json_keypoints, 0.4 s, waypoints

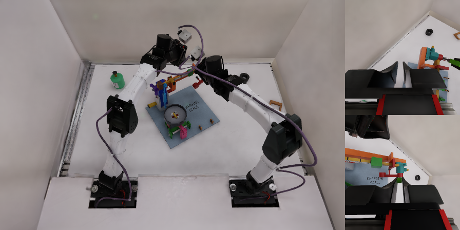R 460 -110 248, 86 19 -47, 43 -76 48, 12. L 564 -7 241, 67 -62 -40, -70 -71 -6, 18. Camera -169 41 950, 50 1 -87, -1 -100 -1
{"right": {"points": [356.7, -133.0, 305.2, 453.0, -98.0, 240.9, 466.8, -122.2, 256.1]}, "left": {"points": [484.0, 67.6, 289.3, 551.2, -20.8, 240.0, 577.6, 6.0, 242.3]}}

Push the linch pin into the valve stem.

{"right": {"points": [355.3, -134.3, 306.8, 454.1, -103.6, 245.1, 462.8, -118.8, 254.7]}, "left": {"points": [484.1, 67.6, 289.3, 550.9, -21.1, 240.0, 578.0, 6.3, 242.4]}}
